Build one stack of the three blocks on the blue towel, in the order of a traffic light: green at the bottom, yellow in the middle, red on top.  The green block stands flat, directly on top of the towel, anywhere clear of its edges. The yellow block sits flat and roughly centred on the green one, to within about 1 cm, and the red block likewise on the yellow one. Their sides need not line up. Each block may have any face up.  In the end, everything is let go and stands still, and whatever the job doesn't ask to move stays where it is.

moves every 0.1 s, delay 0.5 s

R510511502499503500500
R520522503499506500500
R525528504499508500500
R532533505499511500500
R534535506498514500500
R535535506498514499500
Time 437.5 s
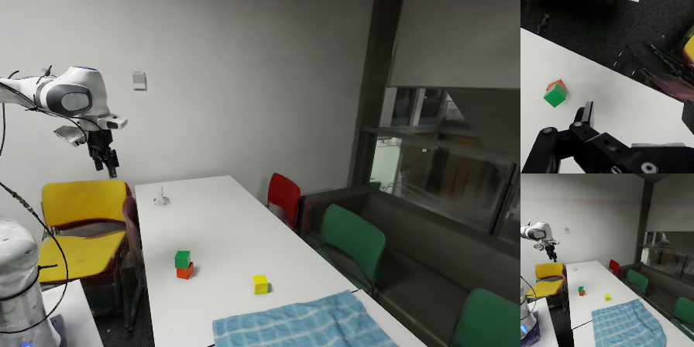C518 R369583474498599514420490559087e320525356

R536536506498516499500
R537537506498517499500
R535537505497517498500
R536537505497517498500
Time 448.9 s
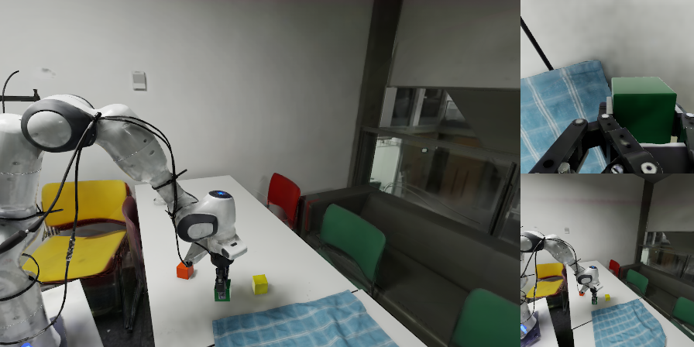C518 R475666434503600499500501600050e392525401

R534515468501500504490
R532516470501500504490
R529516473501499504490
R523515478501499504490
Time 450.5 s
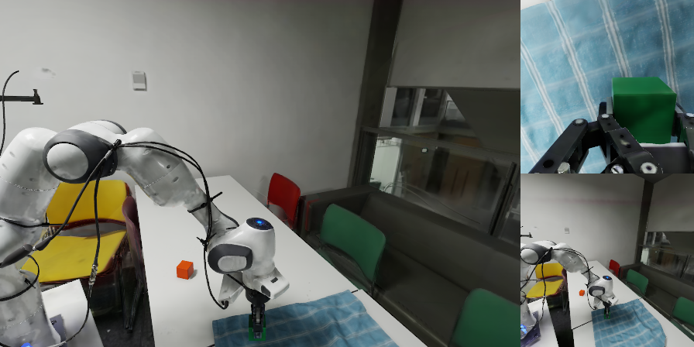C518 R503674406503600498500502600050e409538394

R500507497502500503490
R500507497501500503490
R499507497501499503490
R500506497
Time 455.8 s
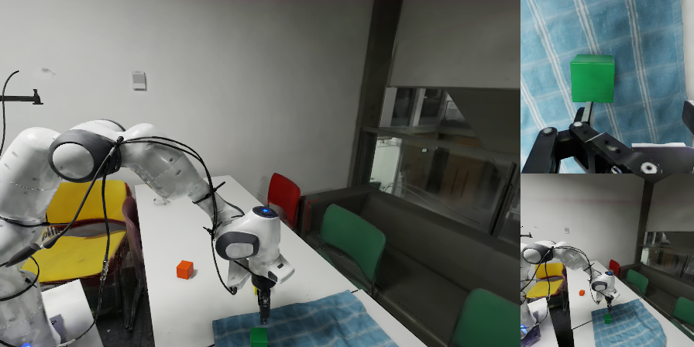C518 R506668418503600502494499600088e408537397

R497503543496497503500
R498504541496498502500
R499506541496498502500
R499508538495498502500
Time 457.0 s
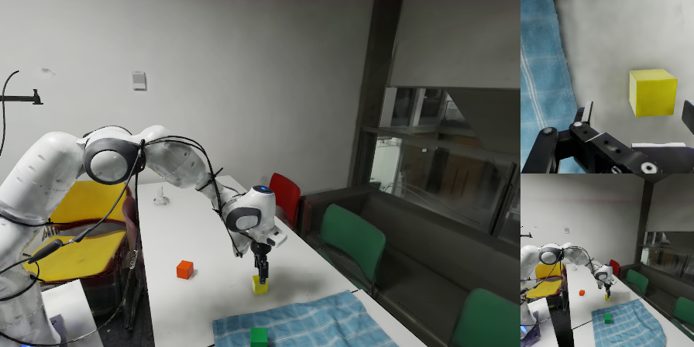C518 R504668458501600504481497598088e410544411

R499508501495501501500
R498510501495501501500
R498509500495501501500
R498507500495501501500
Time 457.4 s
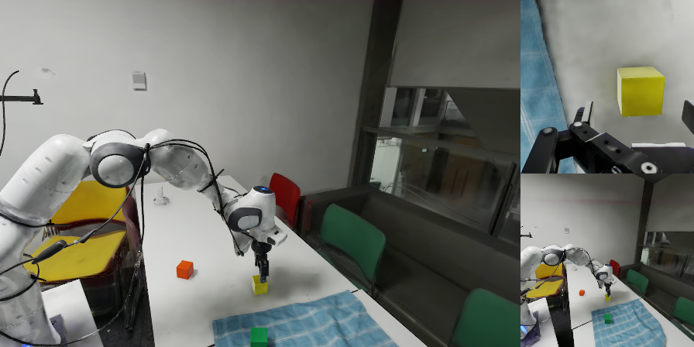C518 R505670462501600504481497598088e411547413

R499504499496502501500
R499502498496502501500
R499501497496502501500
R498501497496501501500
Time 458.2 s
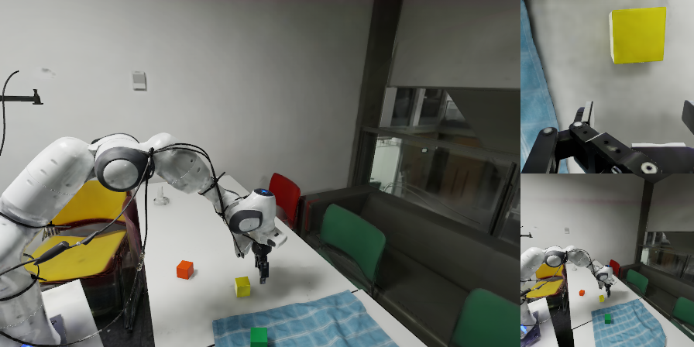C518 R505673464501600503481497598088e413549414

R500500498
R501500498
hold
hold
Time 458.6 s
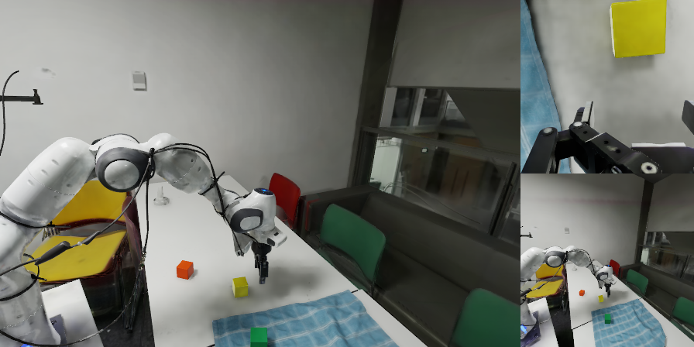C518 R504674464500600501482499598088e413549415

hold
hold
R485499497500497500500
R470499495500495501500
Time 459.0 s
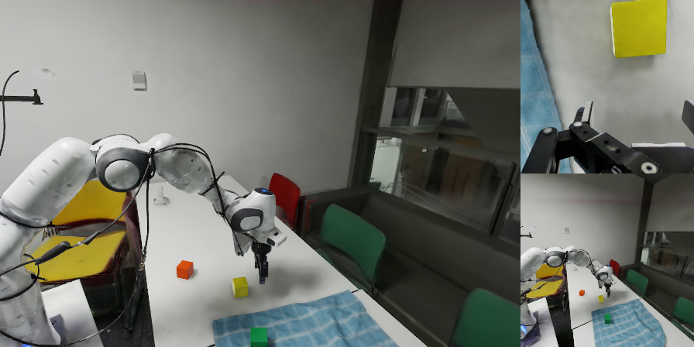C518 R504674464500600500482500598088e413550415

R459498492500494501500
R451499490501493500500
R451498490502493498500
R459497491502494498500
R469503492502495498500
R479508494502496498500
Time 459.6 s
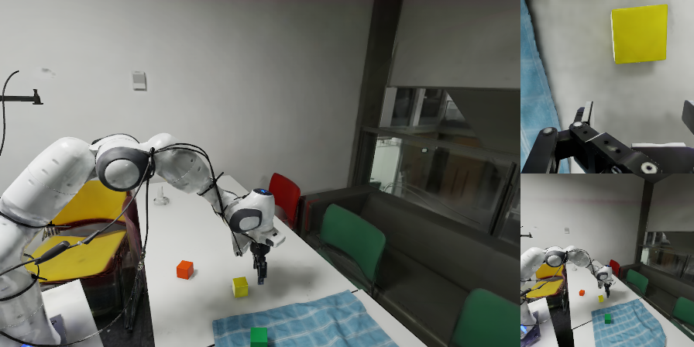C518 R502675463499600499481501598088e412549415

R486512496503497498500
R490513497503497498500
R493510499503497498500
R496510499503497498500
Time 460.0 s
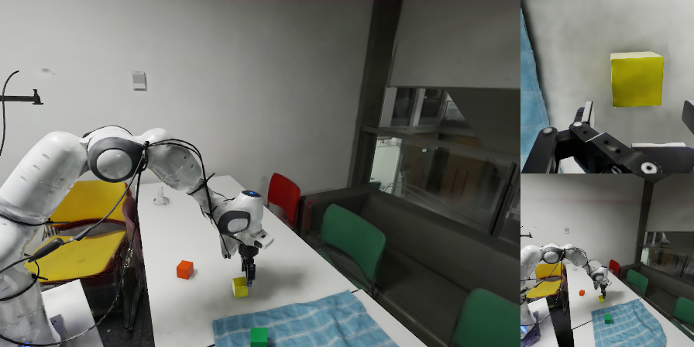C518 R491677462498600498477502597088e408544415

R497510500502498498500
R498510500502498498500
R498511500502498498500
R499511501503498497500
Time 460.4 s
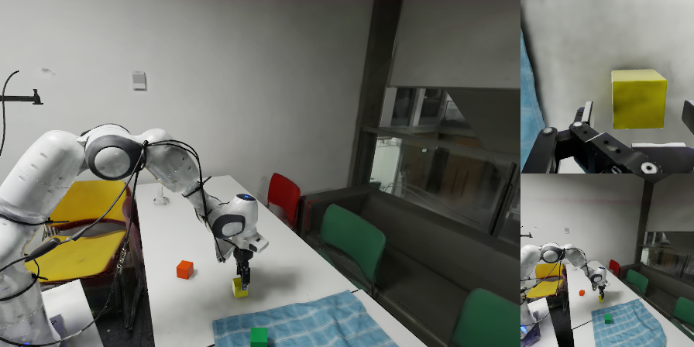C518 R487680461498600498476502597088e408543415

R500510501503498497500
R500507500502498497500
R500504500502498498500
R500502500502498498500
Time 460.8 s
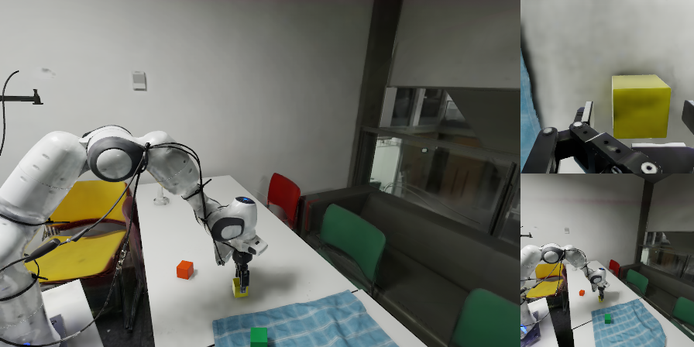C518 R487682461497600498475502597088e408544415

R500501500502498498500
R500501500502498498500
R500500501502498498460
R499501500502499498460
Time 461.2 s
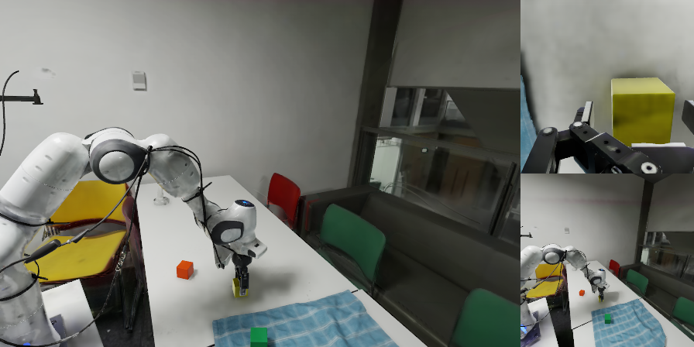C518 R486685461498600498475501597088e409545415

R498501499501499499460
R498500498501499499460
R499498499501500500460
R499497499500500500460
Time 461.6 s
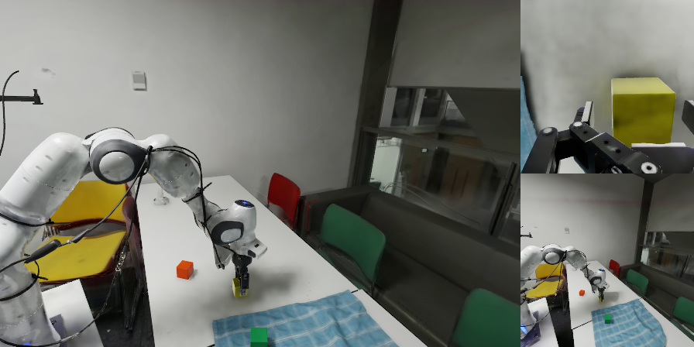C518 R487685461498600498475501597086e409545416

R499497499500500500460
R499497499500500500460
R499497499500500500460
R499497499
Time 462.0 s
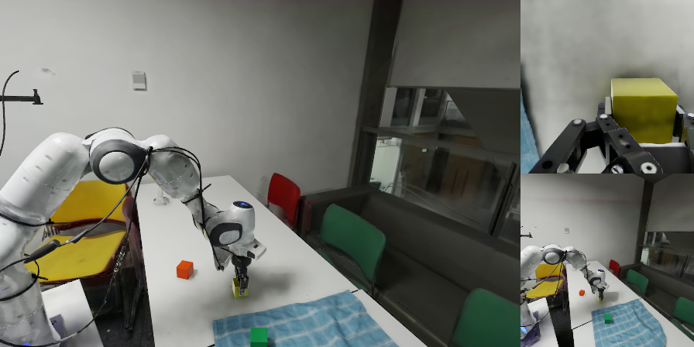C518 R487686461500600499474501596051e409545415

R499498499
hold
hold
hold
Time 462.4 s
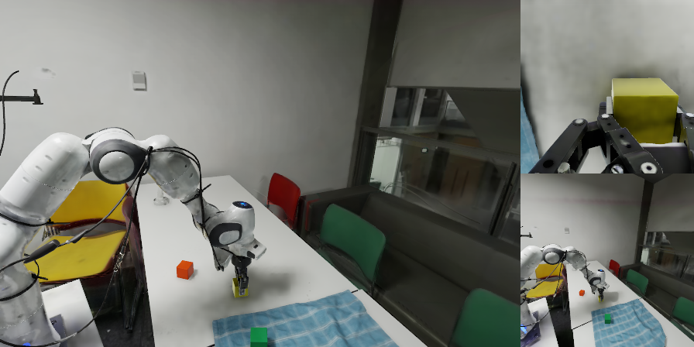C518 R487686461500600499473501596050e409545415

hold
hold
hold
hold
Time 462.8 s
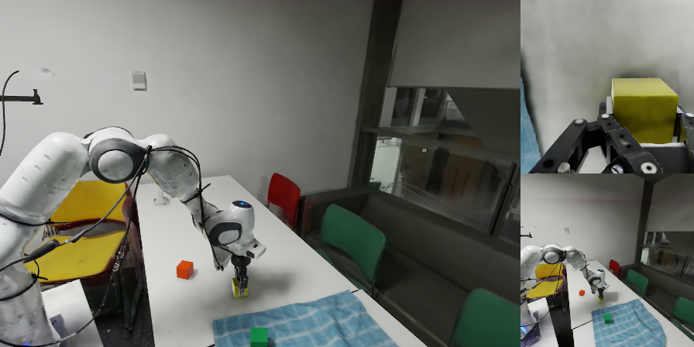C518 R486685461500600499474501596050e409545415

hold
R501488500
R501476499
R503466491
R502460483
R502463470
R503468462500501503490
R503474460500501503490
R504480459500501504490
R504484459500501504490
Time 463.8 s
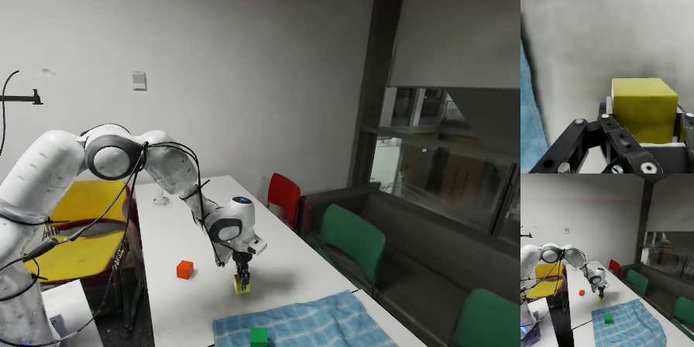C518 R489680460502600500473501596050e407542414

R504487461500501504490
R506488460501501503490
R506489459501500503490
R506489460501500503490
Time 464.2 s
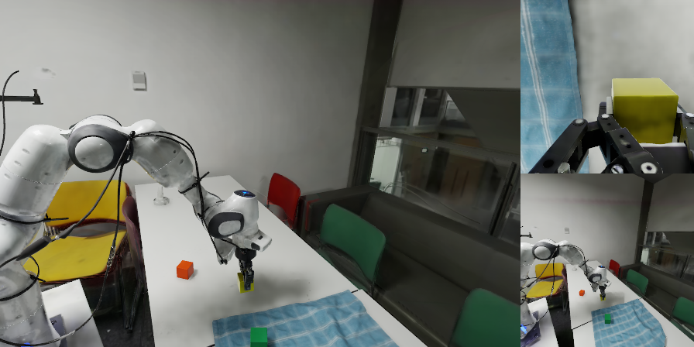C518 R492670449504600500473501596050e404536408

R507489459501501503490
R508490459501501503490
R508490461501501503490
R507493464501500503490
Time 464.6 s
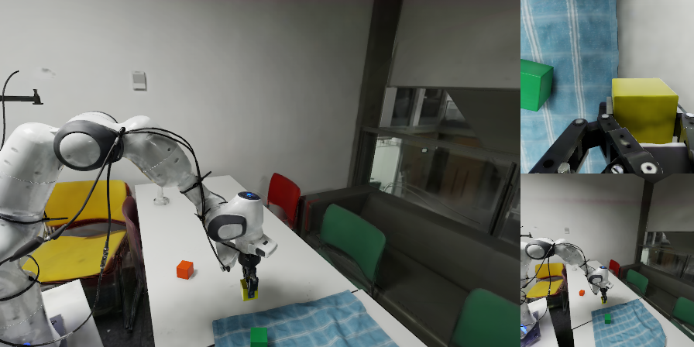C518 R496667436503600500474501596050e403534403

R506495469501500504490
R505496475501500504490
R505497481501501503490
R505496487501501503490
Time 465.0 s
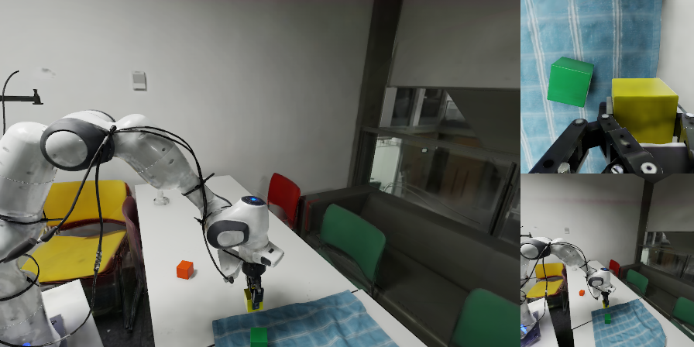C518 R500664422504600500474501596050e403533398

R505498491501501503490
R505500494501500503490
R506501495501500503490
R506502495501501503490
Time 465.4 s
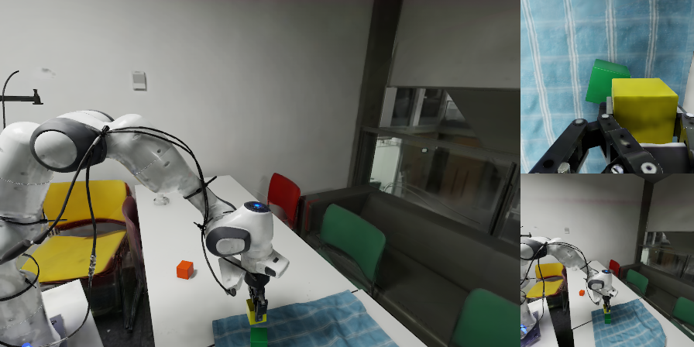C518 R502664411504600500473501596050e403532395

R506503496501501503490
R506505498502501503490
R506508500502501503490
R506508502502501503490
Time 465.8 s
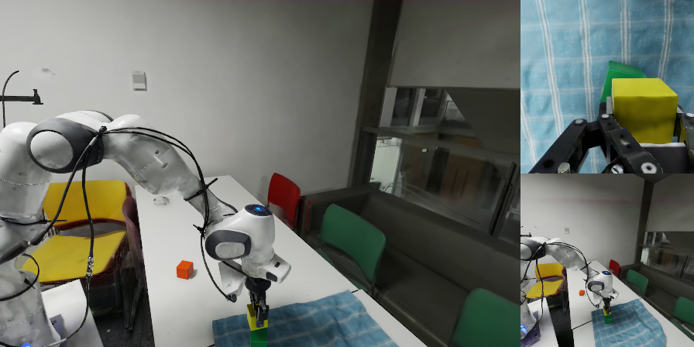C518 R502664406504600499473502596050e403532393

R506507504501500503490
R507505505
R507504505
R507503505
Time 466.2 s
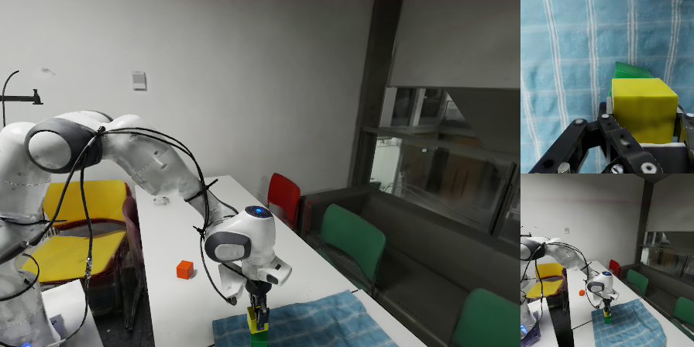C518 R502664404503600499473502596050e403532393

R507503505
R506503505
R505503504
R503502503
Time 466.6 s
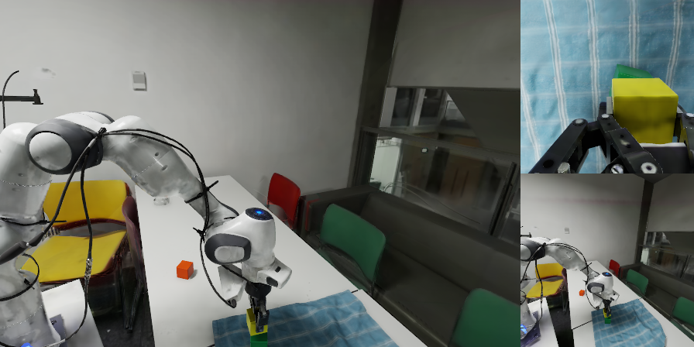C518 R502665403503600499473501596050e404533393

R501501502
hold
R499498499
R498498498
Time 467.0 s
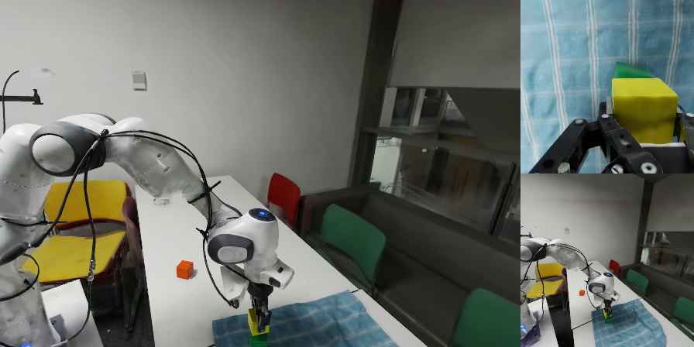C518 R503665404502600500473500596050e405534393

R498498498
R498498498
R498498499
R498498500
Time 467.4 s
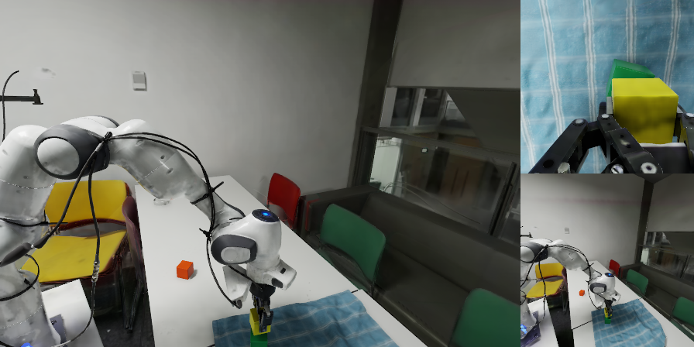C518 R504666405501600501473500596050e406535393

R498498500
R498498500
R498498500
R498498499
R498499499
R498499499
R497500500
R497500500
R498501500
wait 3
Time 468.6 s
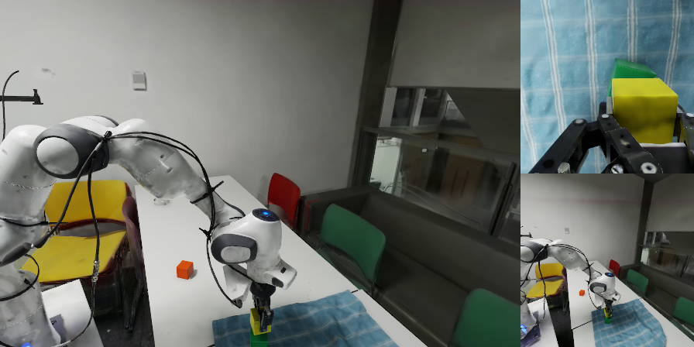C518 R505665404501600500474500596050e406535393

hold
R500504499
R500507498
R500510497
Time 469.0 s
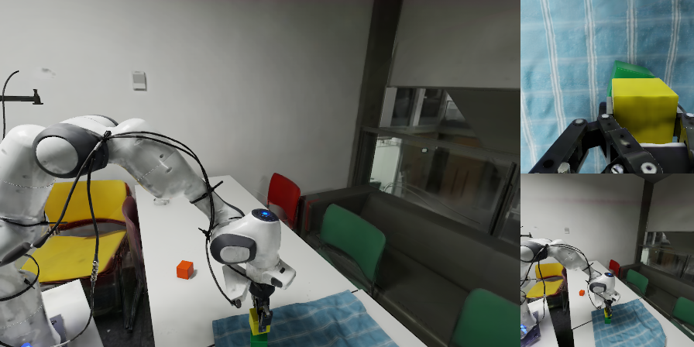C518 R504666404500600500473500596050e406534393

R501511496
R503513497
R505514499
R507515500
R508513500
R509512500
R509510500
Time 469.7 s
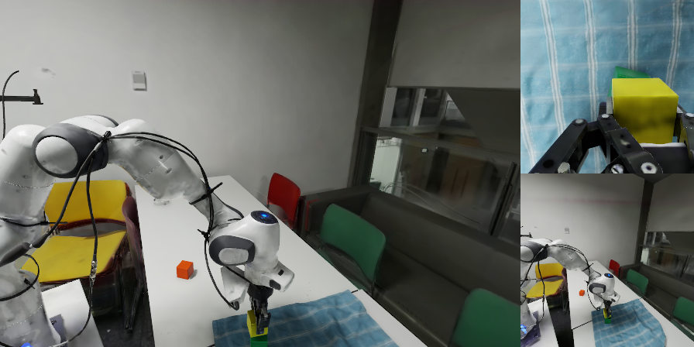C518 R502667404499600500473500596050e406535393

R509508501
R509508501
R509508501
R508507501
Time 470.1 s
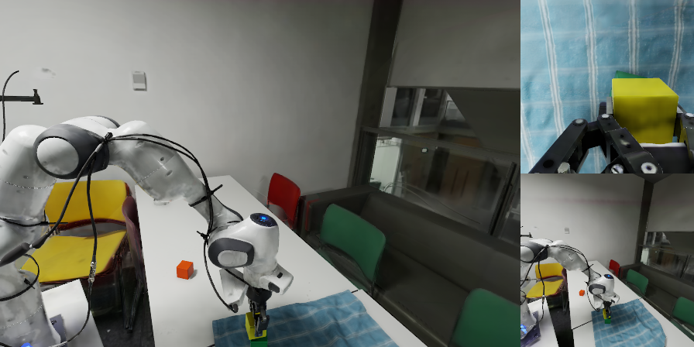C518 R501669403499600500474500596050e406535393

R506506500
R505503500
R504500500
R504498500
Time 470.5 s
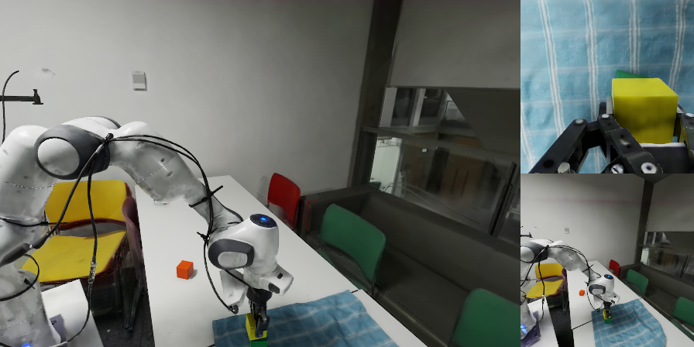C518 R502669403499600500473500596050e407535393

R503498500
hold
hold
hold
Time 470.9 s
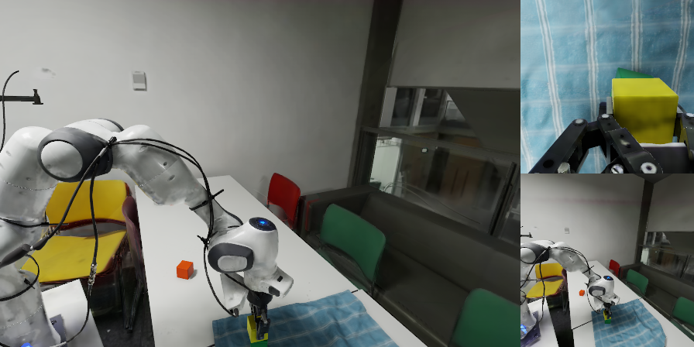C518 R503671403501600500473500596050e408536393

hold
hold
hold
hold
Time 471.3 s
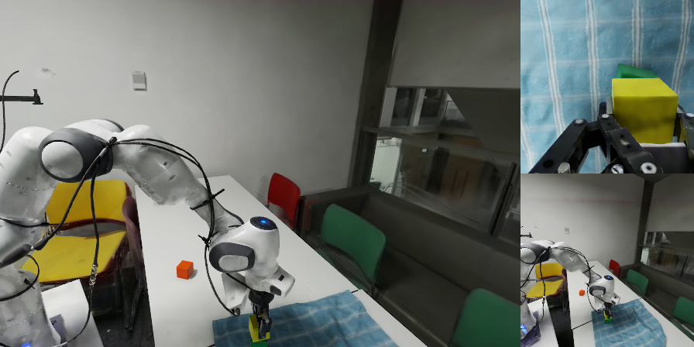C518 R504671403502600500473500596050e408537393

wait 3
R498499500500500501537
R499499500500500501537
R499498500500500501537
R499497500500500500529
R499478501500500500519
R498459501500500500509
R490451508500501500500
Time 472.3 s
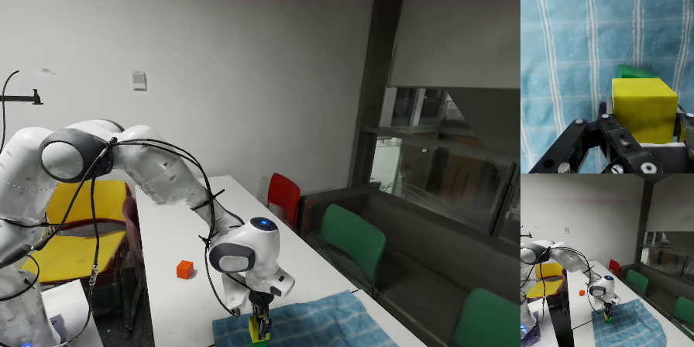C518 R504671403501600500474500596055e408537393

R482449515500502500500
R470464525500504500500
R460479532500506500500
R454490534499507500500
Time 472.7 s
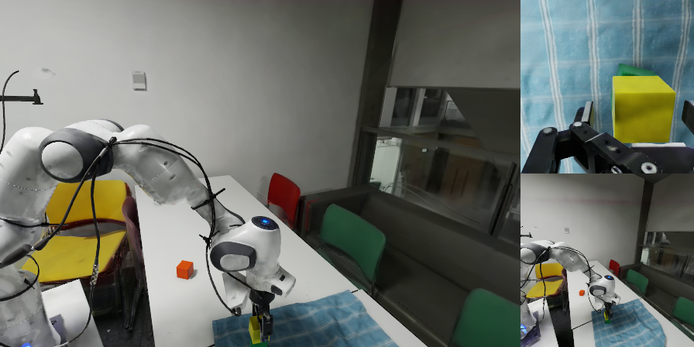C518 R504669403500600500474500596088e407536393

R452498534499508500500
R453501533499509499500
R456502531499510498500
R458503531499510497500
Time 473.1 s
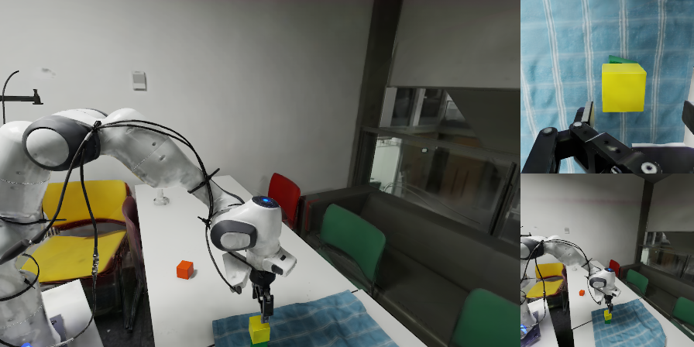C518 R503656408500600501474499597088e401531394

R459503532500511496500
R460503531500511496500
R460503531500511496500
R460503532500511496500
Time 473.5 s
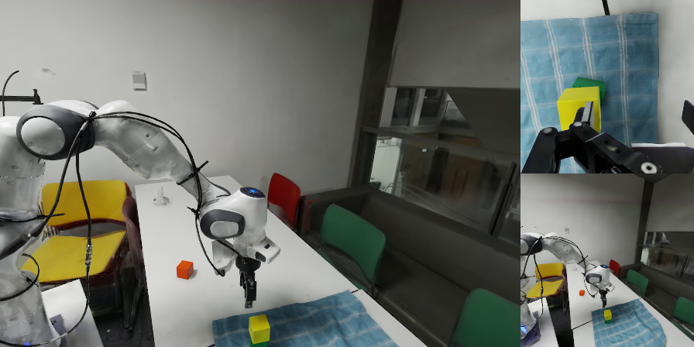C518 R491656419497600501480499598088e395527397

R460503531500511496500
R460503532500511496500
R460503531500511496500
R461503531500511496500
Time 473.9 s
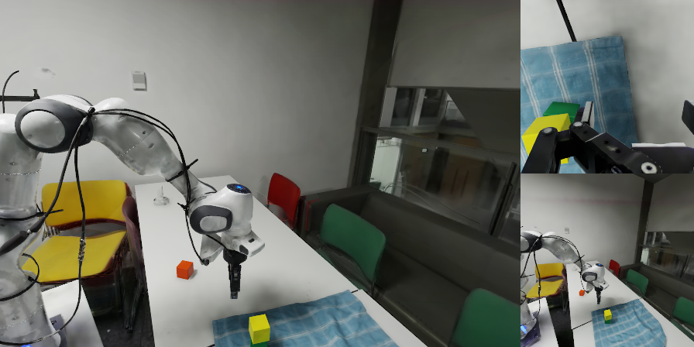C518 R481658429497600500488499599088e391524400

R461503530500511496500
R461503530500511496500
R462503530500510496500
R462503530500510496500
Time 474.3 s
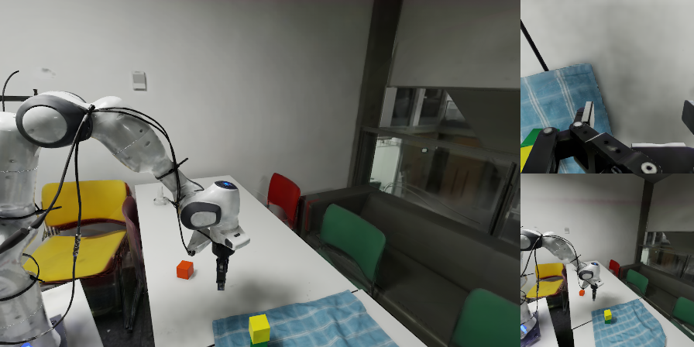C518 R471660440497600500497500600088e387523403

R462503530500510496500
R463503529500510496500
R463504529500509496500
R464505529500508495500
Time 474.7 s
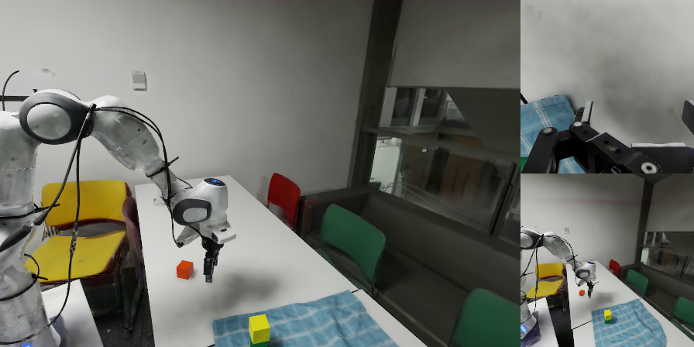C518 R461662451496600500506500600088e384522406

R465505529500508495500
R465507529500507495500
R467509527501506496500
R471510524501504496500
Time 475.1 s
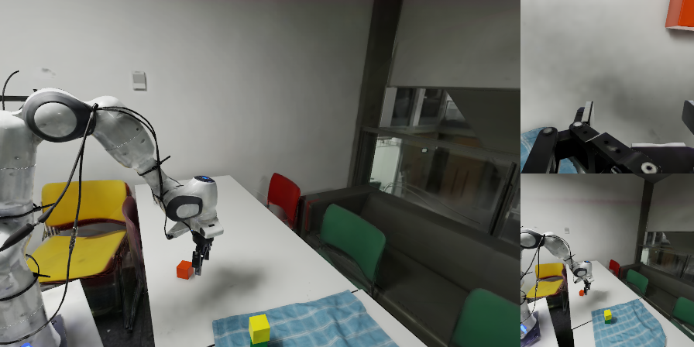C518 R450664461496600500514501599088e382522409

R477510519501504496500
R482512515500503496500
R486512512500502496500
R489512510501501496500
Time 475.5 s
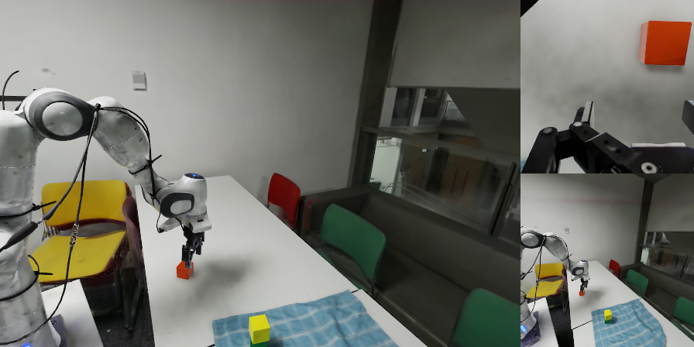C518 R440665472496600499521501598088e380522412

R491511509501501496500
R493509507501501497500
R494509506501501497500
R495509505501501497500
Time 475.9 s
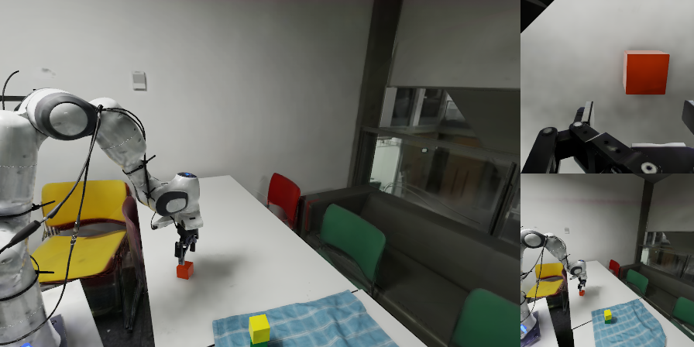C518 R433667478497600499523501597088e379522415

R496511506501501496500
R496511506501501496500
R497509505501501496500
R498507503501501497500
